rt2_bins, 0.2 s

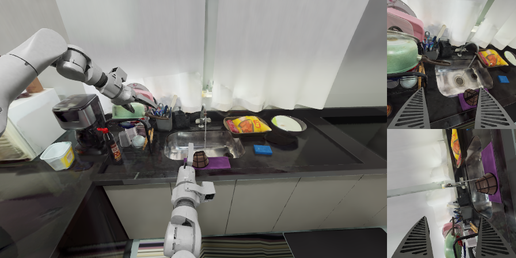R 565 36 423, 99 -3 -12, -11 19 -98, 119. L 765 250 564, 57 -36 -74, -23 -93 28, 119. Base. Camera 60 25 894, 84 -2 -54, -3 -100 -1

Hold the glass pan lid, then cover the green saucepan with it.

0 128 128 128 128 128 128 2 128 128 128 128 128 128 2 134 132 128
